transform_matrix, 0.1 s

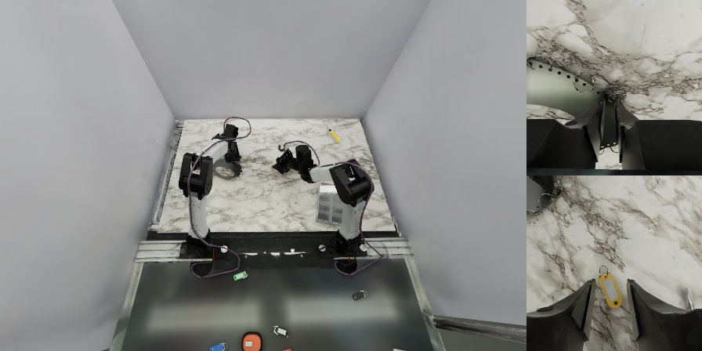R 422 -30 49, 56 73 -40, 79 -61 0, 37. L 449 189 26, 40 -4 -91, 20 -97 13, 10. Camera -169 50 952, 50 -1 -87, -1 -100 0
right matrix: 0.242 0.794 0.558 0.422 0.313 -0.608 0.730 -0.030 0.919 -0.002 -0.395 0.049; gripper: 0.037
left matrix: 0.893 0.201 0.402 0.449 0.236 -0.971 -0.039 0.189 0.382 0.130 -0.915 0.026; gripper: 0.010

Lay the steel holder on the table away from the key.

right matrix: 0.250 0.794 0.554 0.422 0.314 -0.608 0.729 -0.031 0.916 -0.008 -0.401 0.048; gripper: 0.042
left matrix: 0.894 0.201 0.401 0.449 0.236 -0.971 -0.039 0.189 0.382 0.130 -0.915 0.026; gripper: 0.011
